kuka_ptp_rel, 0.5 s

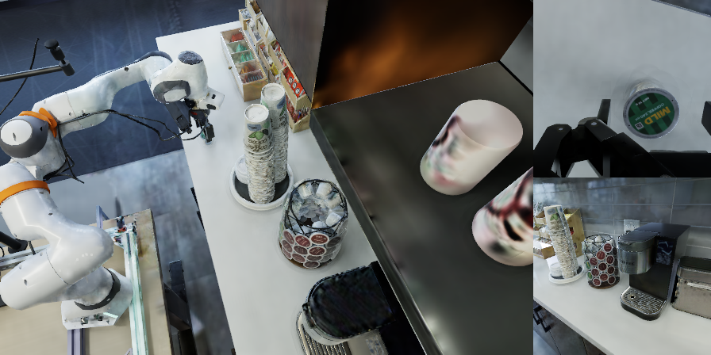R joints -70 -75 89 -101 74 90 -7, 416 462 52, -4 -2 -100, -27 96 -1, 81. Camera 420 -375 1054, 14 50 -86, 96 -28 -1

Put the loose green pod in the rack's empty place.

PTP_REL {A1 0.15, A2 -0.16, A3 -0.03, A4 -0.10, A5 0.10, A6 0.02, A7 -0.27}
GRIP(80.4)
